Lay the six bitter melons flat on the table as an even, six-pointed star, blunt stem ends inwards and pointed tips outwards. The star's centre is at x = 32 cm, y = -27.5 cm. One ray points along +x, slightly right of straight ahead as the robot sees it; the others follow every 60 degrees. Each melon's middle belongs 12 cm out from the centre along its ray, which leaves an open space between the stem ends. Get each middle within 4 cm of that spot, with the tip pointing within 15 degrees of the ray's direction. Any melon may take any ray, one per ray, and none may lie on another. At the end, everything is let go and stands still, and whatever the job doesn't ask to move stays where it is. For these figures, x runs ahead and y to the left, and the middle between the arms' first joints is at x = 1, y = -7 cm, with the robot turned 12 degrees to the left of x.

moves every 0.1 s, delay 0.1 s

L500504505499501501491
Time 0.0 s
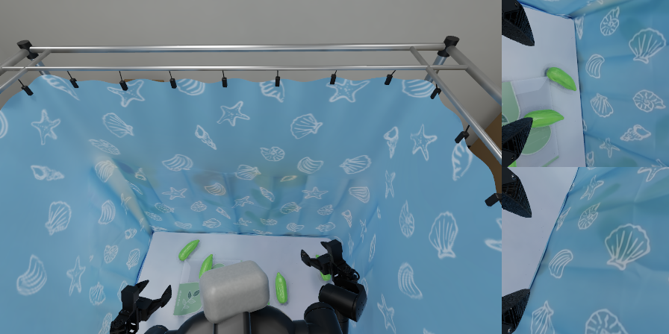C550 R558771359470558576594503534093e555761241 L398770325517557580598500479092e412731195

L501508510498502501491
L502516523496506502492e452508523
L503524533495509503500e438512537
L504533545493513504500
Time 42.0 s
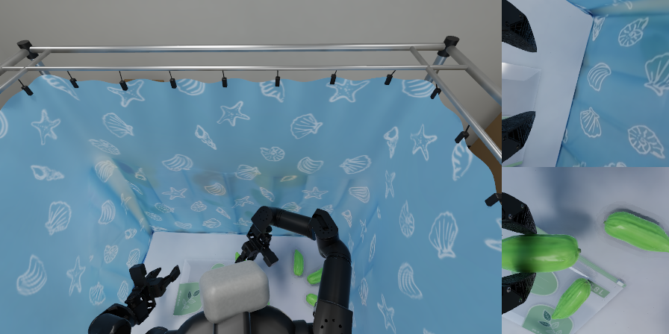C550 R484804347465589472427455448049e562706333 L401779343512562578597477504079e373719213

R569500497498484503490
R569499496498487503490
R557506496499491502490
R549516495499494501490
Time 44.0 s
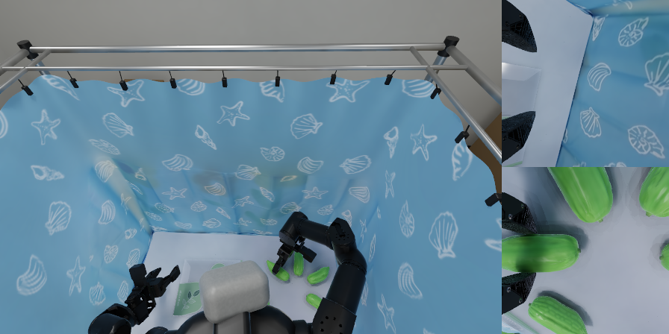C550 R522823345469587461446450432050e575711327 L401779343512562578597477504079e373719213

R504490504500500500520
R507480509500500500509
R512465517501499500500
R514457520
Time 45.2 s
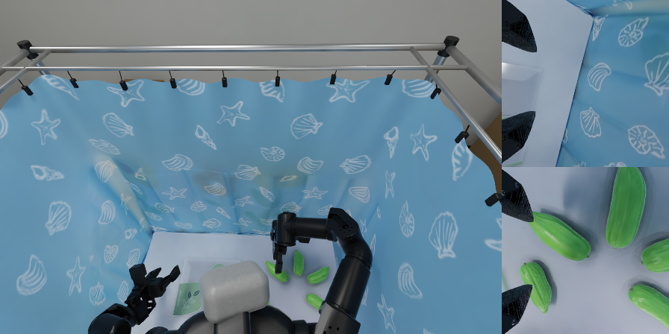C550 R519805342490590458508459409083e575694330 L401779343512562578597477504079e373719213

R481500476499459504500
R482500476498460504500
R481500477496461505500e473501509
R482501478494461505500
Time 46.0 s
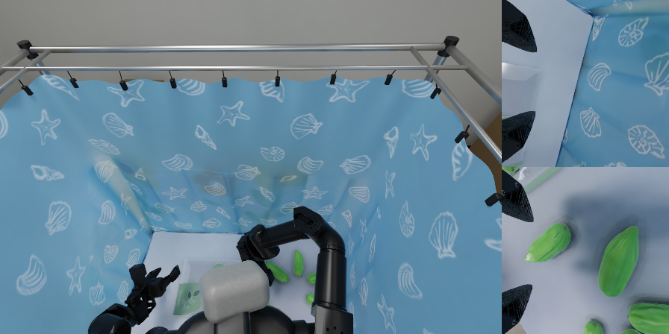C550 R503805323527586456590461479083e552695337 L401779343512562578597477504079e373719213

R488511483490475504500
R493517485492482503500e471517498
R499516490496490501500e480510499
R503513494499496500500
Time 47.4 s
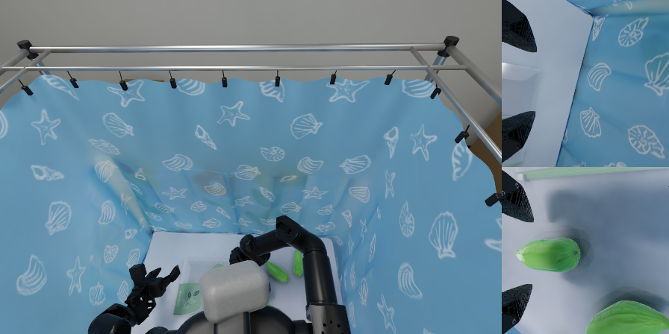C550 R503819313539582457592466518080e539707337 L401779343512562578597477504079e373719213

R507515494499500500491
R504506499500500500460
R502502500500500500460
R500499500500500500462
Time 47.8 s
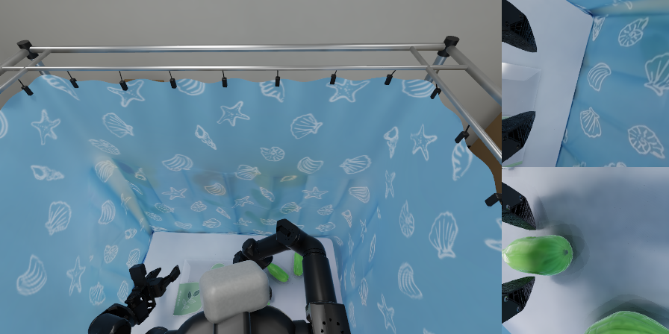C550 R505824311539581456592466518056e539711336 L401779343512562578597477504079e373719213

R500499500500501500477
R500500500500501500477
R501500501500500500477
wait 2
R500490501
R500481501
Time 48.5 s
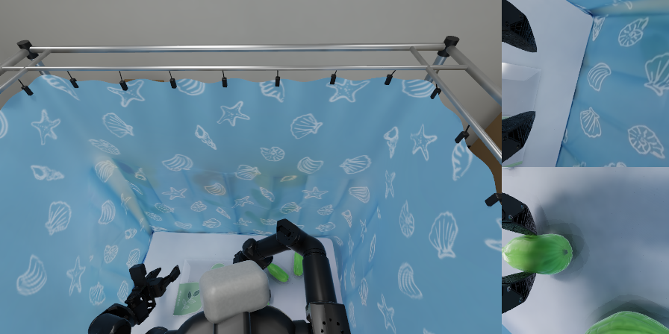C550 R505824311539581456592466518048e540710336 L401779343512562578597477504079e373719213

R500468501
R502459500501501500490
R512462496501504500490
R521469492501506501490
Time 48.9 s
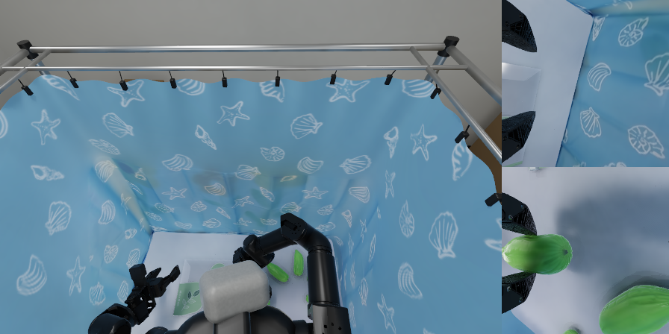C550 R507811311538581455592466516048e545701337 L401779343512562578597477504079e373719213

R538483485500509501490e540469497
R551493480500512500490e546472492
R561499478500515498490
R561500476500515499490
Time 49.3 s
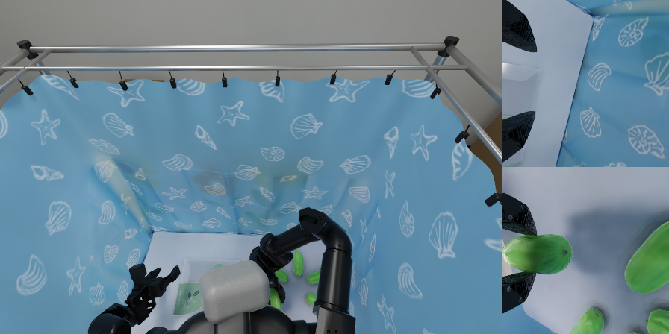C550 R522805305530582451594467502048e561690335 L401779343512562578597477504079e373719213

R551508479499512499490
R540516482499510499490e520495490
R524525489499506500490e498502501
R516529494499503499490
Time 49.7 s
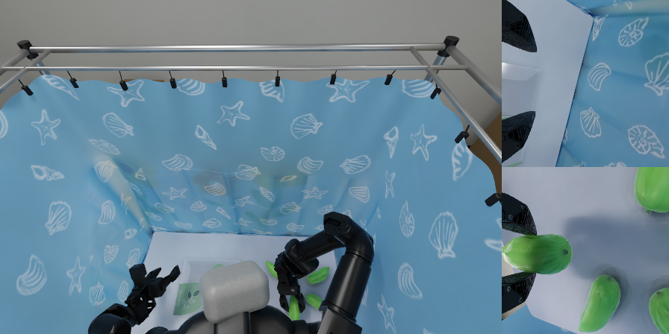C550 R540810298521582447593467486048e576688330 L401779343512562578597477504079e373719213

R507530498
R503529496e478516510
R501521497e475508511
R503512498
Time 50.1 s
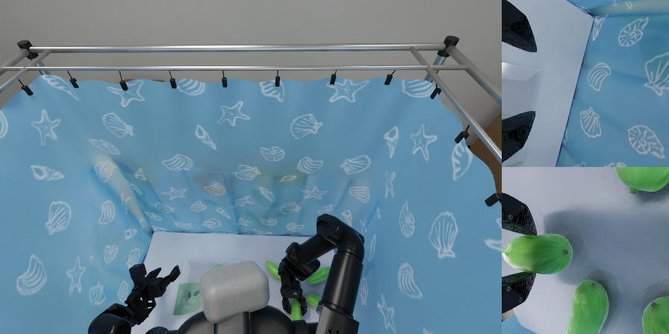C550 R542821297520582446593467484048e571693332 L401779343512562578597477504079e373719213

R503505498
R501502498e495501502
Re495500502
hold
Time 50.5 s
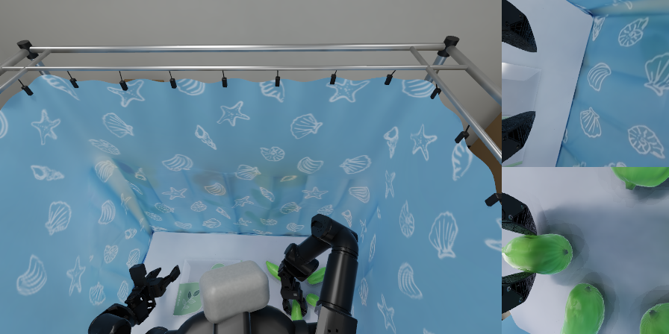C550 R542824297521581446593466485048e567693334 L401779343512562578597477504079e373719213

hold
hold
hold
R500499500500500500524
R500499500500500500524
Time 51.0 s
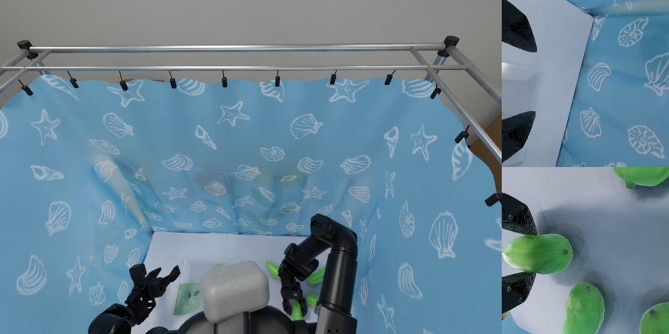C550 R543824297521581446593466485049e567693334 L401779343512562578597477504079e373719213

R497489503500499500521e490487504
R494480506500499500509e488479504
R489467516501500500500
R485459519501502499500
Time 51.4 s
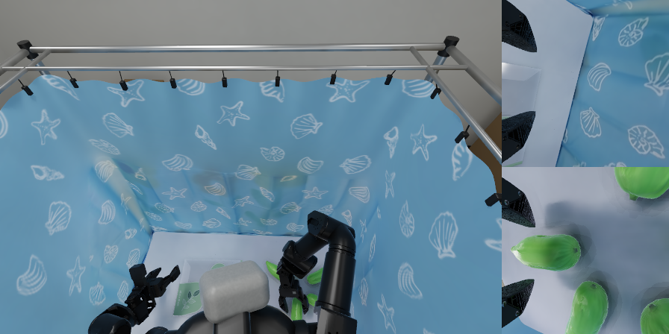C550 R541818298521581445593466485071e564687335 L401779343512562578597477504079e373719213

R472464521504507498513
R463472520506511498513
R451485518507517496510
R442495518509523494500
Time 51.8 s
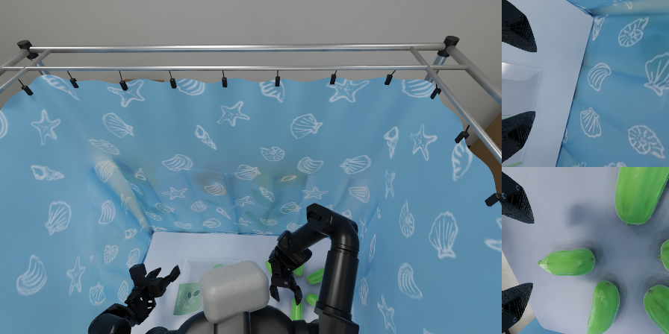C550 R529806306517583447588463470081e561677334 L401779343512562578597477504079e373719213

R433499516509527495500
R430498515508529495500
R428499516507530495500
R427499517507530496500e473523506
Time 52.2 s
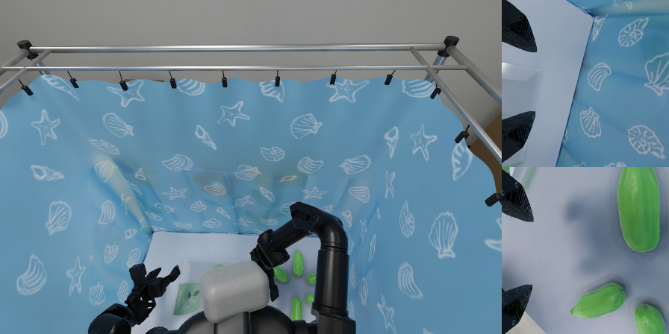C550 R503805314504589454563462433083e551678337 L401779343512562578597477504079e373719213

R427499517505531497500e476530505
R424498515503532498500
R427500514502530498500
R431501513501528499500e469537498
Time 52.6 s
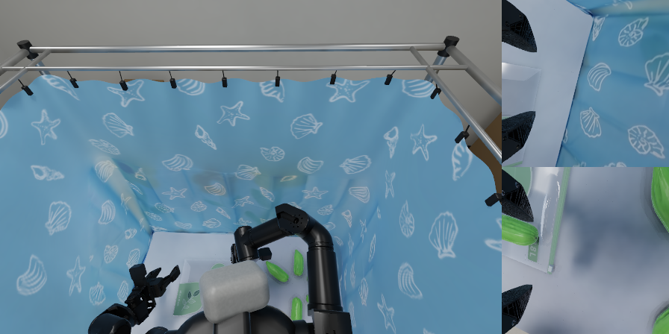C550 R475805321491592462524465409083e539687338 L401779343512562578597477504079e373719213

R446509508500523500500e478540496
R456514500499518501500
R476515497499510500500
R487511496499504500500
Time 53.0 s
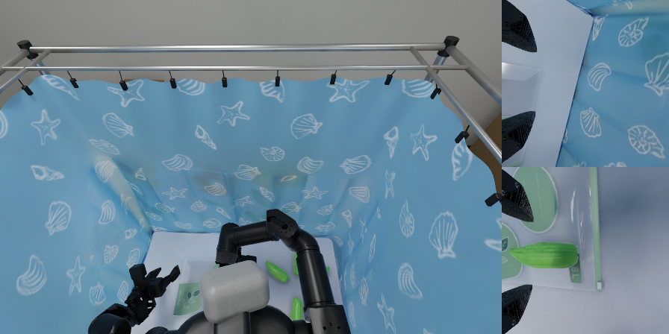C550 R456809324481593468496466406083e529700337 L401779343512562578597477504079e373719213

R496506497
R496501496
hold
hold
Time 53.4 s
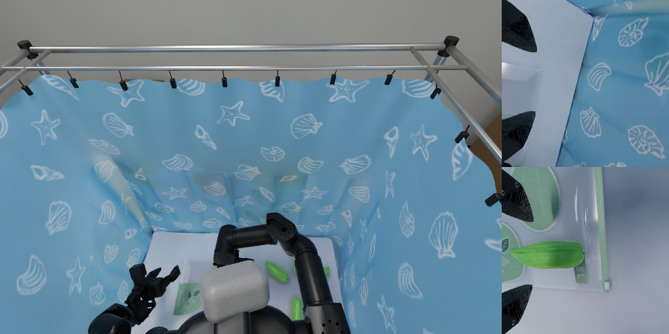C550 R453811324481593467494466406083e528706336 L401779343512562578597477504079e373719213

hold
R500508497
R499516495
R498525489499501500492
R496529487499501501492
R497523488499500500487
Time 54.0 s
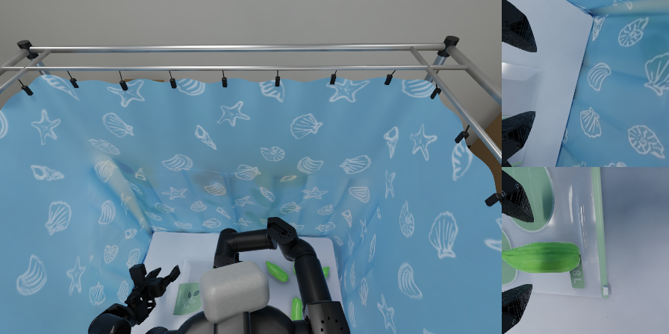C550 R453818322480593468493466406081e528713334 L401779343512562578597477504079e373719213

R498515491499500500491e500524491
R495505493498501501460
R498501498499501501460
R499499500500500501462
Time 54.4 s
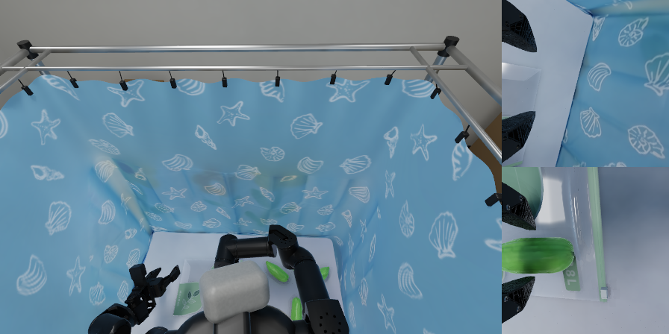C550 R452824319480592467493466406055e528721331 L401779343512562578597477504079e373719213

R500499500500500500478
R499499499500500500478
R499499499500500500478
hold
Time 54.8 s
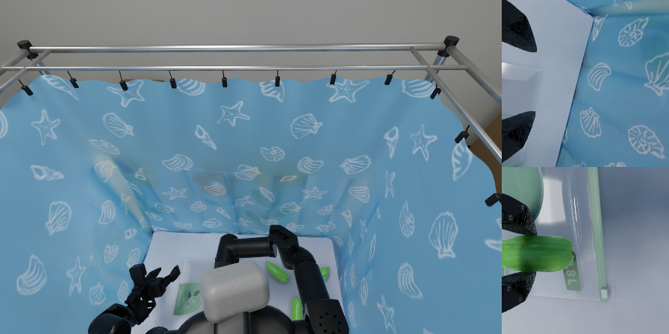C550 R452823319480592467493466406047e529721331 L401779343512562578597477504079e373719213

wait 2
R500491500
R500482500
R500468502
R501460503
